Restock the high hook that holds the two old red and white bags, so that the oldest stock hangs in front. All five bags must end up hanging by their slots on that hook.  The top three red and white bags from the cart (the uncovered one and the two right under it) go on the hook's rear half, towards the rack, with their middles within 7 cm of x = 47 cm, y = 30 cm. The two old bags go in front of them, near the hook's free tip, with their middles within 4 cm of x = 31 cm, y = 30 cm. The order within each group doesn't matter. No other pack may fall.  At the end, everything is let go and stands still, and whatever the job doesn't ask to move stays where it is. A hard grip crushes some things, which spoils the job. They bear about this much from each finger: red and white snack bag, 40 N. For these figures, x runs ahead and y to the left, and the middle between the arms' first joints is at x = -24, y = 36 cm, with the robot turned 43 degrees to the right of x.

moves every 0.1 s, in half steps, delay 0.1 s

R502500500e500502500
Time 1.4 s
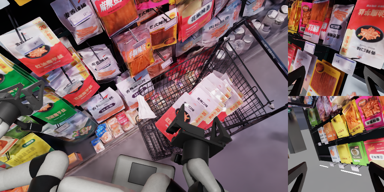C568 R515632287519537591409472531089e538680198 L394636316520539590405530508090e336681243

R506496501502500508500e500504502
R517494502502500516500e498510502
R529490502506502525500e498516502
R539486501508502533500e497520503
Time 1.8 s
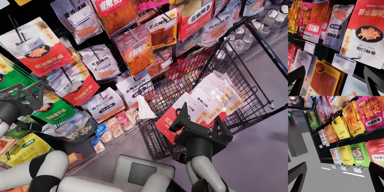C568 R518633288517539591411466532089e538681198 L394636316520539590405530508090e336681243

R548486503507502541500e497526505
R555486506509502547500e496528509
R561488507512502553500e495534513
R569494507513500558500e493540516
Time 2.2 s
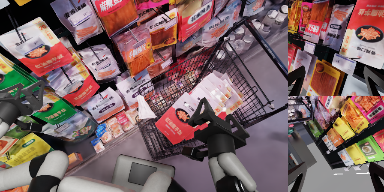C568 R528633290508540591426441532089e537686200 L394636316520539590405530508090e336681243

R574500510513498565500e492542520
R577506515512498569500e492544527
R575514524513498573500e489546533
R573524531513494575500e486548538
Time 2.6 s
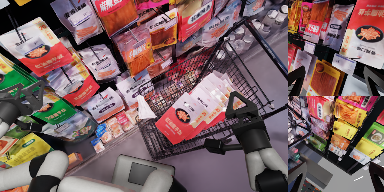C568 R541635293493536593455416529089e536693203 L394636316520539590405530508090e336681243

R567534540512492577500e484550545
R559544552510490580500e481548552
R541550564508486580500e478546558
R524556579506482581500e474544564
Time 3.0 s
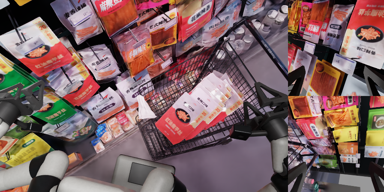C568 R554645303473523593504403525089e533702211 L394636316520539590405530508090e336681243

R503558592504478581500e471540570
R479558603501474578500e468534575
R452554612499470574500e465528580
R423544618496464571500e462522583
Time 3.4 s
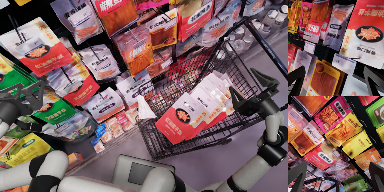C568 R554660322451502587552420531089e527711224 L394636316520539590405530508090e336681243

R394534621492460565500e458516586
R367522619491458560500e456508586
R345506610489456552500e453502583
R325494598488454546500e453496581
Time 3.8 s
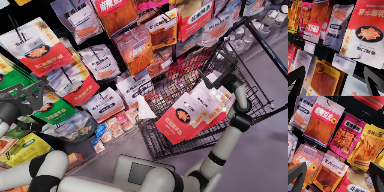C568 R528672349430480569569457558089e518714242 L394636316520539590405530508090e336681243

R314482584486452538500e452488579
R304474566485452532500e451484575
R303466545485452526500e450480567
R305460526486454520500e453478562
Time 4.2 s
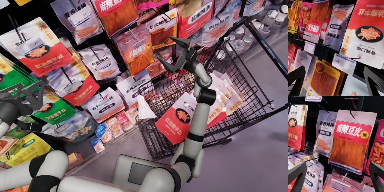C568 R494673363418470549556480581089e510713255 L394636316520539590405530508090e336681243

R314460510487456513500e455476555
R324460495490460509500e458474549
R343464487491464506500e460476542
R364468480491468504500e465476535
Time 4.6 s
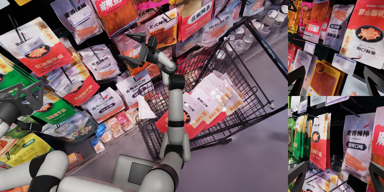C568 R455668365409465524528493596089e501709265 L394636316520539590405530508090e336681243

R388472476492474502500e472478529
R411476477496480499500e477482524
R437482484496486499500e482486519
R464488494498492500500e489490513
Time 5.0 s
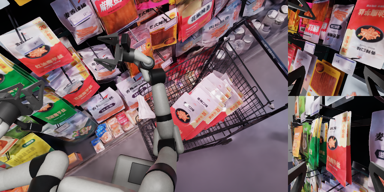C568 R429663360406466507507499600089e495706271 L394636316520539590405530508090e336681243

R486492501e495492507
R497494503
R500492500
R500492500
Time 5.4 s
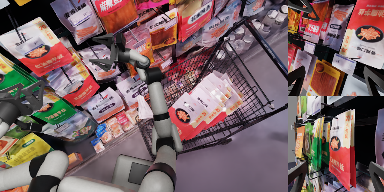C568 R426663359406466505505501600089e494705272 L394636316520539590405530508090e336681243

R500492500
R498492500
R498494500
hold
hold
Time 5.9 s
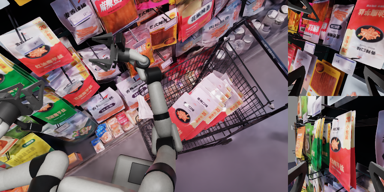C568 R426663359406466504505500600089e493704272 L394636316520539590405530508090e336682242

hold
R472502511 L506522482498514502500
R443506521 L512542464495526505500
R440504518 L509542467495524503500
R445500519 L511544467495524505500
R442502526 L515552460493530506500
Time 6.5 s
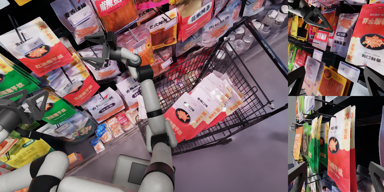C568 R417663362407465504504501600089e488702275 L396642310531541586406527521090e338686239

R445506519 L510544465495524503500e512534491
R442500515 L511544467495524503500e513534493
R439504522 L513546458495528507500
R447502518 L510538465497524505500
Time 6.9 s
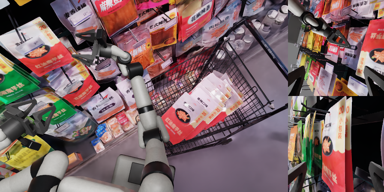C568 R408665366407465504505500600089e482699278 L398651304543546578410525535090e340692237

R448498508 L510544465495526503500
R448498506 L515552458493530506500
R456500504 L513542466493524504500
R456496498500496498500 L507520484496510501500
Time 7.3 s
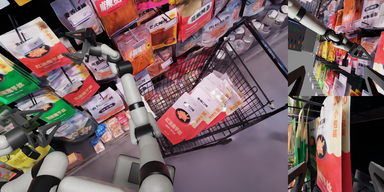C568 R396666369407465505505501600089e474693282 L401660295556551566418522553090e342696233

R459494499 L503506495
R469494497 L502504498
R474488494502492500477 L502502498
R478492495502488500477e487460515
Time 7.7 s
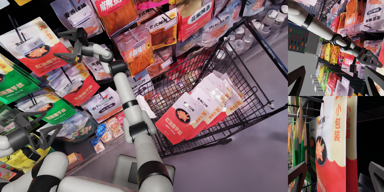C568 R388665369406465503502501600084e470690283 L401662294557551564419522555090e342697232

R480486492502486500488
R488484494502492500500
R491486496500492502481
R491492496500492502480
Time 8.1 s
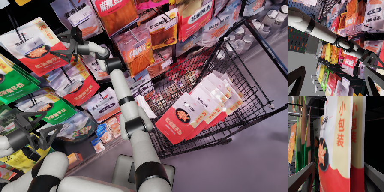C568 R385664368406466496495501600061e468683286 L401662294558551564419522555090e342697232

R490490494500490500489
R488488492502490500500e488456511
R488488494502490500500e486450509
R493490495502494500500
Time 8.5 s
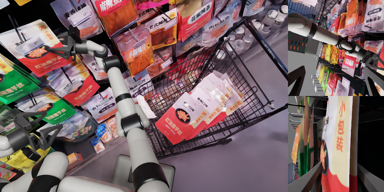C568 R383663367407466491490501599044e465677287 L401662294558551564420522555090e342697232

R495490495
R497498495
hold
Re500492502
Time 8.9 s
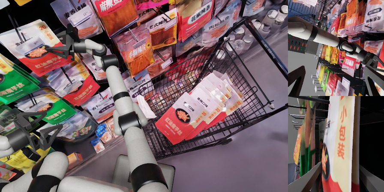C568 R382661366407466489488500599044e464674288 L401662294558551564420522555090e342697232

R502502502e500492502
hold
hold
hold
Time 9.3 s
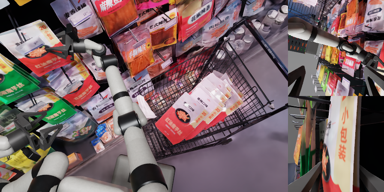C568 R381661366407466488488500599044e464673288 L401662294558551564420522555090e342697232

R502500502500500500494
R502502500498500500494
R502500500498500502488
R500502500500500500488
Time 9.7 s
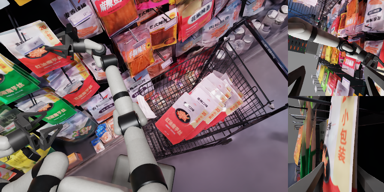C568 R381661366407466488487499599036e464673288 L401662294558551564420522555090e342697232

R500502502500500500488
R500502502500500500488
R500504500500500500488
R500502500500500500490
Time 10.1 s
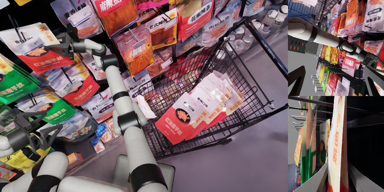C568 R382661366407465488487500599025e464673288 L401662294558551564420522555090e342697232

R500498500500500500492
R500498500500500500494
R500500498500500500494
R500502500500500500504
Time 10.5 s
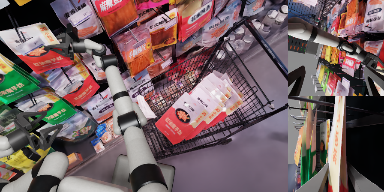C568 R382661366407465488487500599023e464673288 L401662294558551564420522555090e342697232

hold
hold
hold
hold
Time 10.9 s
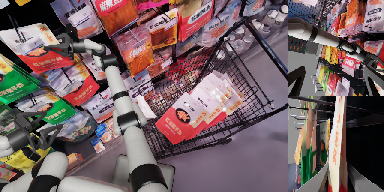C568 R381661366407465488487500599023e464673288 L401662294558551564420522555090e342697232

R504494499500500498500
R507492496501502496500
R512494497500502492500
R511490495501502494500
R512490497501502496500
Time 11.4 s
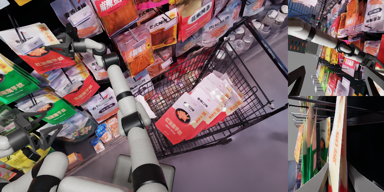C568 R383660365405470489488500599023e467676288 L401662294558551564420522555090e342697232

R511490493
R508494490
R507494486
R507496486498500500500e526512496
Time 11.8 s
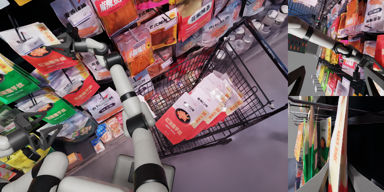C568 R384659364405471489489499599023e471679287 L401662294558551564420522555090e342697232

R509496486e526510496
R511500487
R511502487
R509500486
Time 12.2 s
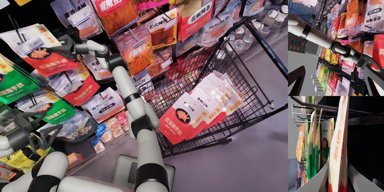C568 R386659362405472490490500599022e475681286 L401662294558551563420522555090e342697232

R507498486
R509498486
R509498486498500498500
R509498486
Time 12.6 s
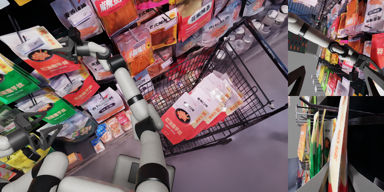C568 R387659360405472490490499599022e478684285 L401662294558551564420522555090e342697232

R509498486
R509500486
R509500486
R508498488
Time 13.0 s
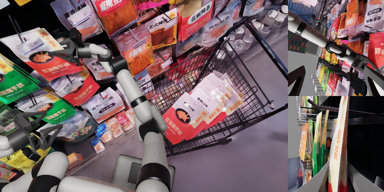C568 R389658357404472490490500600022e482686284 L401662294558551563420522555090e342697232

R507500486
R509500486
R509500486
R509500486
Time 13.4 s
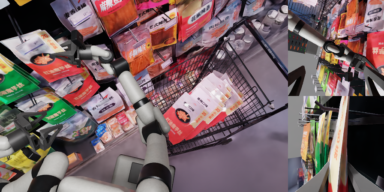C568 R391658355404472490490500600022e484688283 L401662294558551563420522555090e342697232

R507500486496500499500
R507500484
R509500484
R509500484496500501500
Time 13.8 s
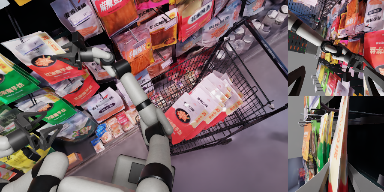C568 R392658353404473491491501600022e487690282 L401662294558551563420522555090e342697232

R507498486
R505498487492498500500
R505498485490498500500
R504498483490498500500
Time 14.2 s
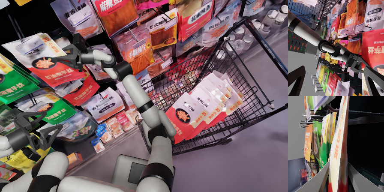C568 R393658350404473492491505599022e489691280 L401662294558551563420522555090e342697232

R504496483490498500500
R504496483492498500500
R504496483492498502500
R502496483490498502500
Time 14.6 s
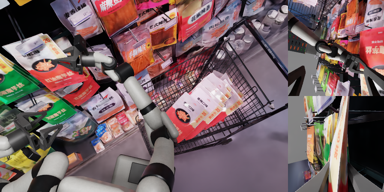C568 R394657348404473494491511599022e492693279 L401662294558551563420522555090e342697232

R502496481490498500500
R504494481490496500500
R504494481490496502500
R502492483492498502500
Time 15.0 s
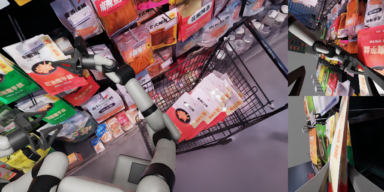C568 R395657345404472495490518598022e493694278 L401662294558551563420522555090e342697232

R502492483495498503500
R502492483495496503500
R504490481493494504500
R504488481495496503500
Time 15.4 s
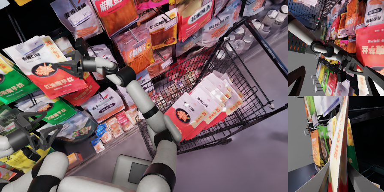C568 R396657343404471496489522597022e494696277 L401662294558551563420522555090e342697232

R502488483497496505500
R504488481497494505500
R505488478497494505500
R507486476499494504500
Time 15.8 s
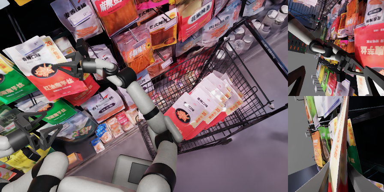C568 R396656342405470496488525596022e495697276 L401662294558551563420522555090e342697232

R507488478499494504500
R507490476498492502500
R507492476497492503500
R507490478499494504500
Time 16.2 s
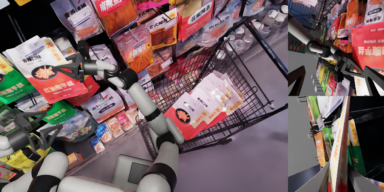C568 R398655339405469495487527595022e496698275 L401662294558551563420522555090e342697232

R509490477499494504500
R509492475499494504500
R500500500500500500500
R500500500
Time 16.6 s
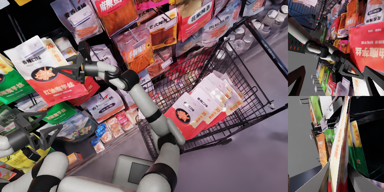C568 R399654337405468495486527595022e497698274 L401662294558551563420522555090e342697232

hold
R501498496
hold
R502500491500498502500
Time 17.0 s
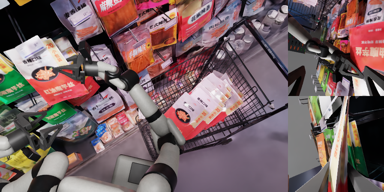C568 R399654338405468495486527595022e497698274 L401662294558551563420522555090e342697232

R505500487500496502500
R508498480500494502500
R500500500500500500500
R500500500
hold
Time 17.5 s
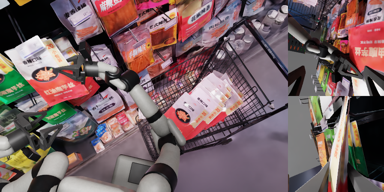C568 R399654337405468495486526595022e498699274 L401662294558551563420522555090e342697232

hold
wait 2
R498496492
R497492488500496498500
R497492488
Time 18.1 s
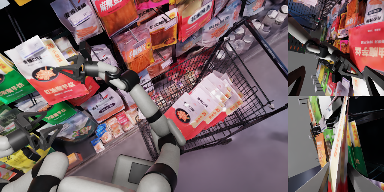C568 R399654338405469496487527595022e498699274 L401662294558551563420522555090e342697232

R500492484498492500500
R504492481496490501500
R505492478496488501500
R509494475500490500500
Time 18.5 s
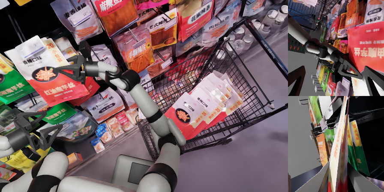C568 R400654337405469496486529595022e498699274 L401662294558551563420522555090e342697232

R510496473500490500500
R512498473500490502500
R508502473500490502500
R504494489
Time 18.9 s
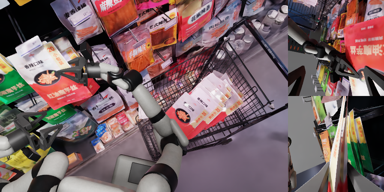C568 R402656335405471492483530594023e500698273 L401662294558551563420522555090e342697232

R499482488503496503500
R500500500500500500500
hold
hold
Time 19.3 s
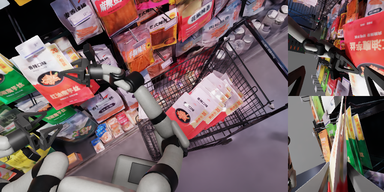C568 R403658335404471494484532593022e501699272 L401662294558551563420522555090e342697232

R497490495
R496486491
R496486493
R496486493
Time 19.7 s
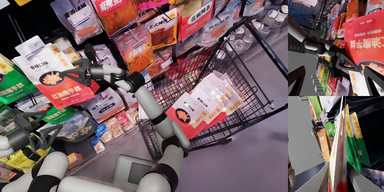C568 R403659336404472494485533593022e501699272 L401662294558551563420522555090e342697232

R497488495
R497488495
R499488494
R499490496
R499492496
R498494498
R500494498
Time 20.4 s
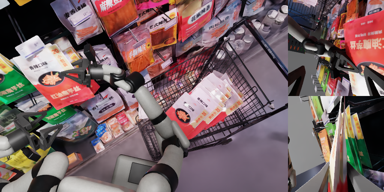C568 R403658335404471494484532593022e501699272 L401662294558551563420522555090e342697232

hold
R503508505
R504514509
R504512507
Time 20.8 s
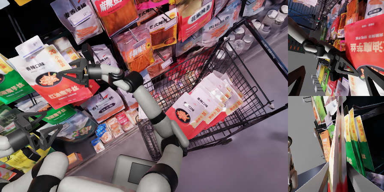C568 R402656334405470492483531593022e500699272 L401662294558551563420522555090e342697232

R503510505
R503506503
R502506502
hold
